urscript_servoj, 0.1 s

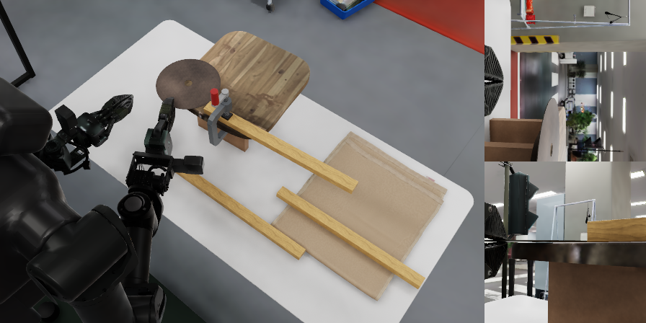R joints 0 -5 41 -97 -90 -11 2, 488 108 201, 86 50 3, 3 1 -100, 2. L joints 6 51 -47 -104 26 -31 47, 442 232 160, 100 -1 0, -1 -100 0, 0. Camera -68 -611 1270, 41 35 -84, 64 -77 -1
servoj([-0.0041, -0.0945, 0.7081, -1.6947, -1.5791, -0.1860, 0.0400]) # right
rq_move(250) # right
servoj([0.0983, 0.8865, -0.8145, -1.8190, 0.4496, -0.5353, 0.8278]) # left
rq_move(255) # left

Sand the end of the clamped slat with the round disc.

servoj([-0.0071, -0.0944, 0.7052, -1.6920, -1.5839, -0.1881, 0.0348]) # right
rq_move(255) # right
